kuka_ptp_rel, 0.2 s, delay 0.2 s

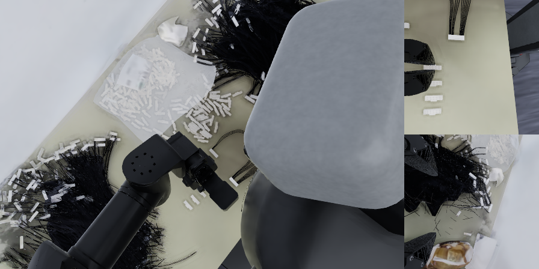R joints 27 -24 -46 -146 33 71 97, 264 -447 245, 52 20 -83, 37 -93 0, 92. L joints -54 41 -101 -114 -33 -16 -77, 148 87 14, -30 5 -95, 14 99 1, 6. Camera 145 116 937, 11 -13 -99, -78 -62 0

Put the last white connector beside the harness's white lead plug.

L: PTP_REL {A1 -0.16, A2 0.03, A3 0.08, A4 0.31, A5 0.61, A6 -0.48, A7 0.04}
L: GRIP(20.8)
